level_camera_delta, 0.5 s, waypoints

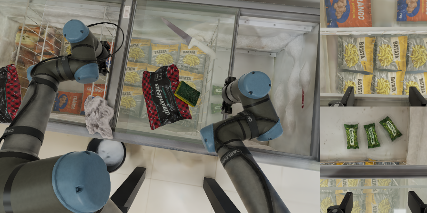R 221 830 114, 0 100 0, -14 0 -99, 78. L -301 870 290, 0 100 -1, 13 1 99, 77. Camera 1343, -6 99 10, 100 6 0

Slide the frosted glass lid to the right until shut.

R502526500500500500499 L490460496500500500499
